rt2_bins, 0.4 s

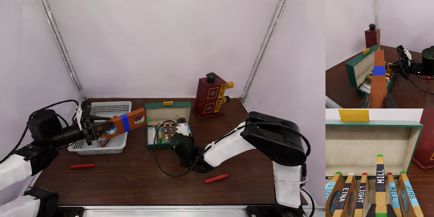R 326 -73 98, 97 4 -23, 5 -100 3, 12. L 237 210 255, 51 -86 -5, -86 -51 0, 21. Camera -176 10 659, 77 0 -63, 0 -100 0

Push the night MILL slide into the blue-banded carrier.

0 128 128 131 127 128 129 255 128 128 128 128 128 128 255
